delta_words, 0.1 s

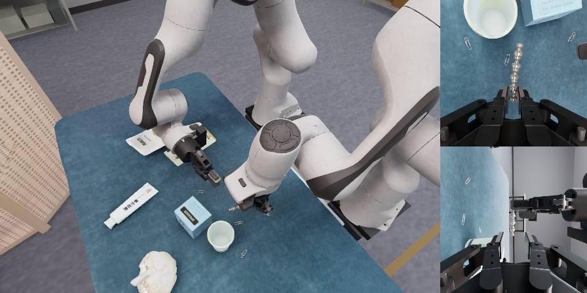R -17 652 381, 66 14 -74, 7 -99 -13, 29. L 89 656 316, -5 99 10, -49 -12 86, 12. Camera 795, 0 79 61, 100 0 0

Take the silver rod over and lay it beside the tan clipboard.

R right 0 tipaway 0 open 1 L left 8 up 2 away 12 tipaway 1 ccw 2 close 12
